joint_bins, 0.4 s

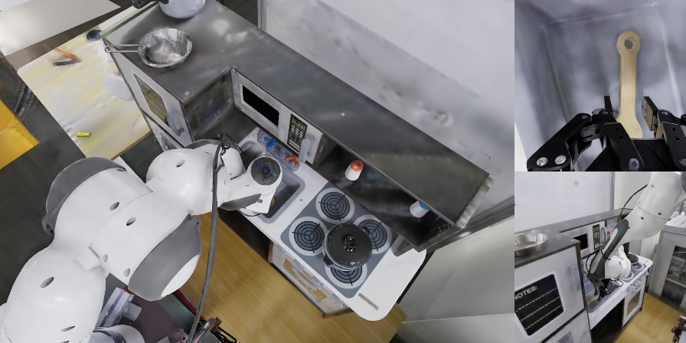R joints -8 39 11 -120 30 168 76, 610 41 -49, 20 22 -95, 95 -28 14, 40. Camera 272 -244 952, 34 29 -89, 65 -76 0

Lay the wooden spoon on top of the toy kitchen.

128 128 128 128 128 128 128 113
